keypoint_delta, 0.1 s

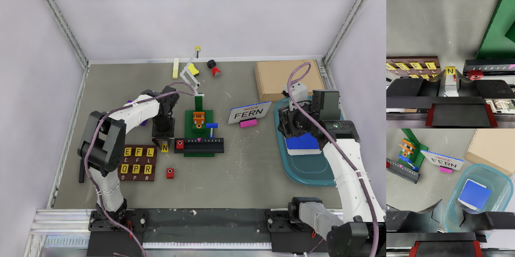R 277 759 436, -31 70 64, 90 0 43, 39. L -142 913 443, 0 100 -1, 100 0 -3, 26. Camera 959, -3 87 49, 100 4 0

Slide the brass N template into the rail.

R500500500496500498504500502 L510493501490500506512500504
